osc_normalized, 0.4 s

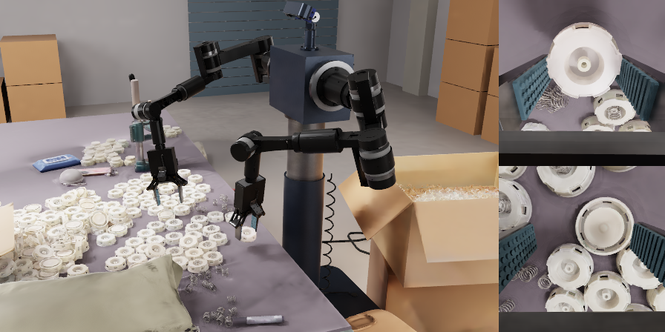R 505 -80 60, -8 21 -97, 88 -44 -17, 80. L 320 227 54, 1 -20 -98, 93 36 -7, 59. Camera 868 1736 873, -33 -88 -34, -94 35 0

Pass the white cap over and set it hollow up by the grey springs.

[0.033, 0.004, -0.052, -0.047, -0.083, 0.069, -0.95, 0.007, 0.035, -0.046, 0.105, 0.000, -0.009, -0.13]
